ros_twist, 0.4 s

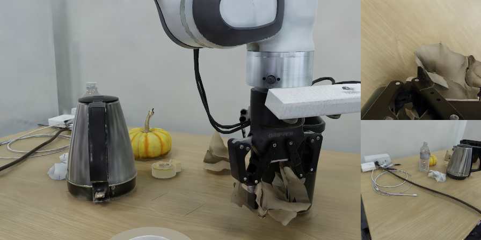R 433 -348 71, 0 -1 -100, -67 74 -1, 61. Camera -93 -432 304, 89 40 -22, 41 -91 0

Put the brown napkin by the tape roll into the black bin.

twist: {linear: {x: 0.067, y: -0.001, z: 0.247}, angular: {x: 0.00, y: -0.01, z: 0.86}}
gripper: {position: 0.021}
